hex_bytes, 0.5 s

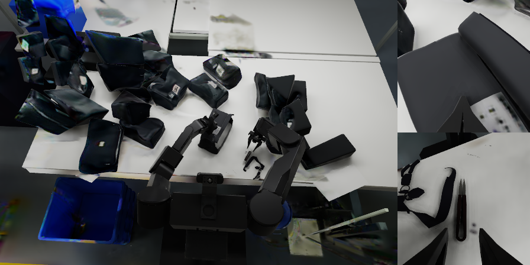R 304 1278 572, -37 72 -59, -85 -1 52, 35. L 97 1237 718, 62 63 46, 57 3 -82, 0. Camera 1331, -1 88 47, 100 1 0

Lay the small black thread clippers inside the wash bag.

7D77FD8137F67F67F5A66800800800800800800FFF
